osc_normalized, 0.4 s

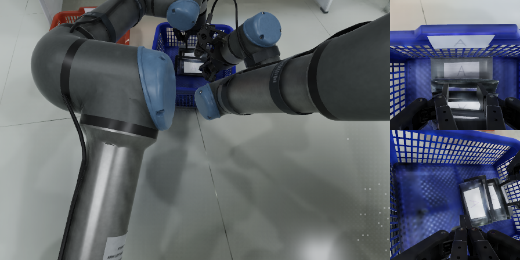R 692 -48 90, 48 39 -79, 88 -27 40, 1. L 846 -20 58, 22 -1 -98, -6 -100 -1, 44. Camera 0 -3 703, 60 -2 -80, -1 -100 2

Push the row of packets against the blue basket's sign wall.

[0.068, 0.053, -0.114, 0.000, 0.000, 0.000, 1.00, 0.000, 0.000, 0.000, 0.000, 0.000, 0.000, -0.01]
